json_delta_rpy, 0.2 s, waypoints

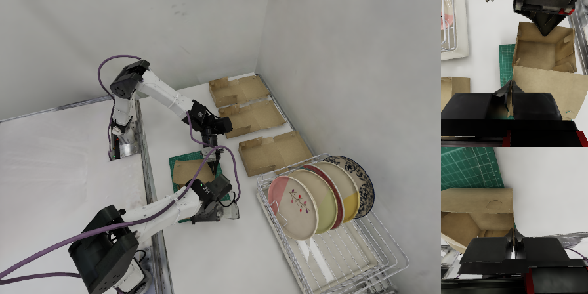R 230 -165 52, 2 4 -100, -26 -97 -4, 2. L 338 -25 79, -10 -83 -55, -99 12 1, 5. Camera 253 -375 825, 16 51 -84, 95 -30 0

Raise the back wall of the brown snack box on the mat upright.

{"right": {"position": {"x": -2.3, "y": -0.4, "z": 0.0}, "rotation": {"roll": -0.3, "pitch": 0.3, "yaw": -0.4}, "grip": 0.00}, "left": {"position": {"x": 2.0, "y": -4.1, "z": -3.6}, "rotation": {"roll": 0.7, "pitch": -0.3, "yaw": 0.3}, "grip": 0.00}}
